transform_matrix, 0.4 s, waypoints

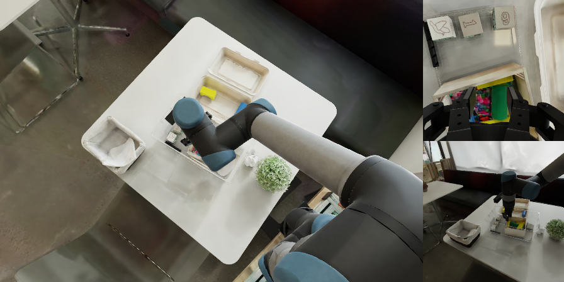R 491 71 98, 5 -11 -99, 16 -98 11, 38. Camera 274 197 945, 19 -16 -97, -64 -77 0
matrix: 0.985 0.161 0.054 0.491 0.166 -0.980 -0.105 0.071 0.036 0.113 -0.993 0.098; gripper: 0.038

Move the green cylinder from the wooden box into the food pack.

matrix: 0.991 0.073 0.112 0.457 0.091 -0.981 -0.169 0.054 0.097 0.178 -0.979 0.093
